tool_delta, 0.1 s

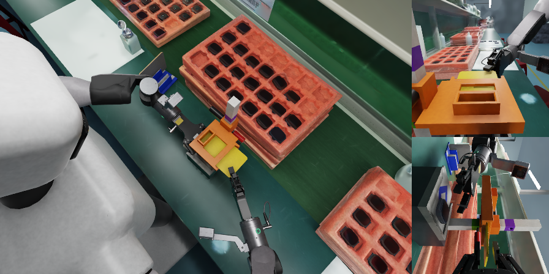R 75 684 139, -27 0 96, 0 -100 0, 19. L 1 739 237, 72 25 -65, -67 0 -74, 64. Camera 851, 0 94 34, 100 0 0

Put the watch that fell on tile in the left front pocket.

R501500499500500500504 L500499505500501500501
